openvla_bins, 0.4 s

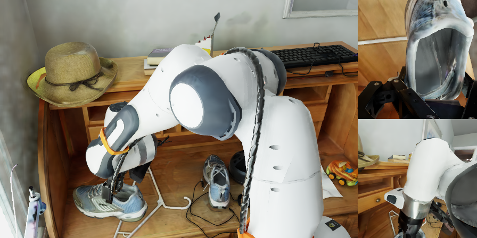R -210 243 1051, -17 80 57, -27 52 -81, 74. Camera 908, 0 -84 -54

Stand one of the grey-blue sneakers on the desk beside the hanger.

121 148 135 127 126 127 97
